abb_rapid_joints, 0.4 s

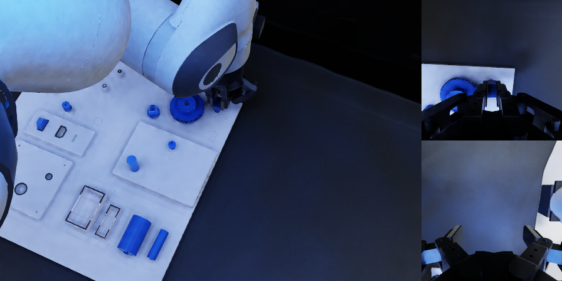R joints 0 -41 0 -154 0 111 44, 322 -254 298, -3 0 -100, -100 0 3, 85. L joints -8 30 -6 -118 5 147 -61, 575 105 41, 0 -1 -100, -2 -100 1, 12. Camera 196 -13 787, 37 13 -92, 33 -94 0
T_ROB_R: MoveAbsJ [-0.1,-40.6,-0.4,-153.8,-0.2,111.4,44.4], vmax, fine, tool0;
T_ROB_R: g_MoveTo 84.9;
T_ROB_L: MoveAbsJ [-8.0,29.6,-5.9,-117.6,5.0,147.1,-61.4], vmax, fine, tool0;
T_ROB_L: g_MoveTo 11.7;

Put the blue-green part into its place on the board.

T_ROB_L: MoveAbsJ [-4.3,20.7,-6.9,-123.6,3.7,144.1,-57.1], vmax, fine, tool0;
T_ROB_L: g_MoveTo 0.0;
